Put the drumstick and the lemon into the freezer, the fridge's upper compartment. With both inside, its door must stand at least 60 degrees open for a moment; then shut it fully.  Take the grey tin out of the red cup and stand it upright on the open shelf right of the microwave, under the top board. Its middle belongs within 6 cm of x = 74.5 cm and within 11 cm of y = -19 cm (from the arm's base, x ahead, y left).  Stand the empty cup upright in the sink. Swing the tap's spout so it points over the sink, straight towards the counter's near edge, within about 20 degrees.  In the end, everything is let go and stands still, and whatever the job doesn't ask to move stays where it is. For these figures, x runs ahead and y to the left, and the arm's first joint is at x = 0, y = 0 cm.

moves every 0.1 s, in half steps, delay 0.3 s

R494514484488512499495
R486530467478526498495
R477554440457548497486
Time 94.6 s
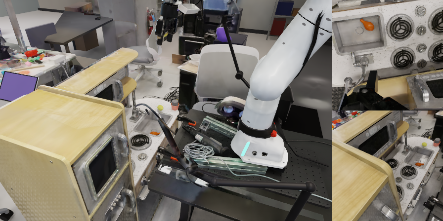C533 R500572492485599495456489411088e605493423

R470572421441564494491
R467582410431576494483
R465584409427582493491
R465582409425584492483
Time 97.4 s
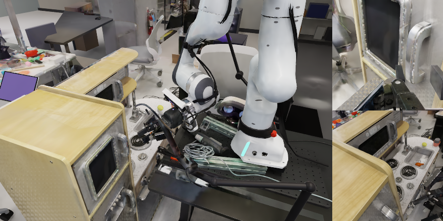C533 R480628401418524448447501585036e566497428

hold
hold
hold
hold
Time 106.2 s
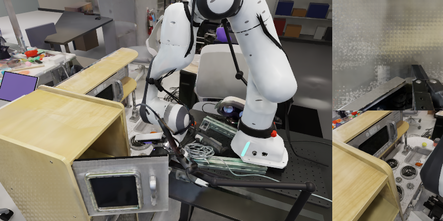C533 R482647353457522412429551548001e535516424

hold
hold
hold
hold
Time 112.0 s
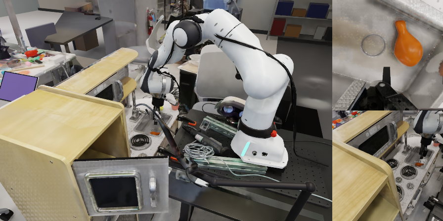C533 R485704521489597480514481403061e533552474

R482606491504486499500
R484586500506492502500
R484568504508496502500
R485542508508496502500
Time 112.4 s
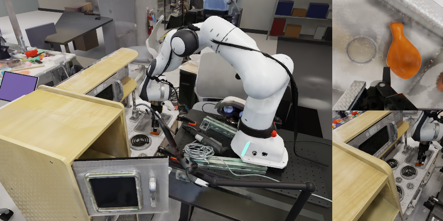C533 R483717516492597477522479405061e531560475

R489524511508498502500
R491512512508498502500
R493508511508498502500
R495508509508498502500
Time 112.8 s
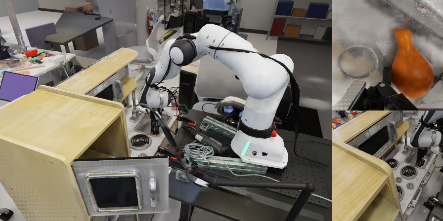C533 R482724515492597477524479405061e530568476

R496508507506498502500
R497508503
R499506502
R499504502
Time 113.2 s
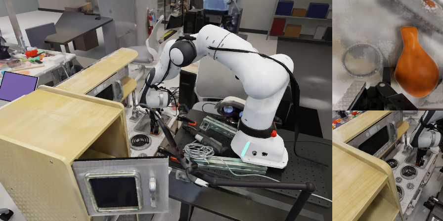C533 R482725516491597478525481405061e530569476

hold
hold
hold
R500502500501500498460
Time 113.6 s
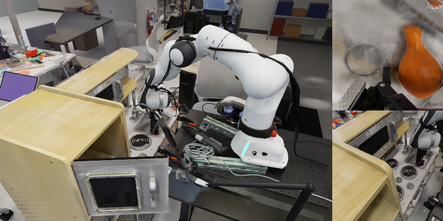C533 R481725517491597479525482405061e530569476

R500502500501500498460
R501502498501500498460
R504504495499500498460
R506504493499502498460
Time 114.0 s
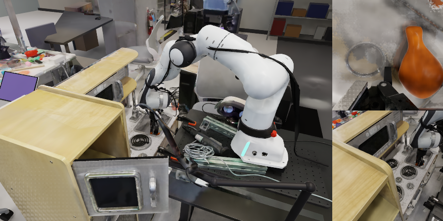C533 R481725517490597480525483405049e530569476

R506504493499502498460
R505482495499502498460
R505458495499502498460
R507406504505502497490
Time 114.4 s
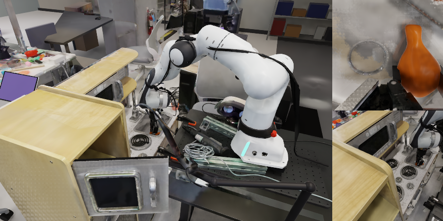C533 R481725518490597480525483405043e530569475

R509352513509502496490
R514306495509516496490
R519280470507532496490
R528288412491556495490
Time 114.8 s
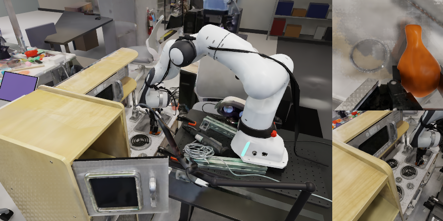C533 R480721519491598482526485405043e530564474

R537306365476574496490
R547332328462586494490
R554350310453590491490
R556360304447594490490
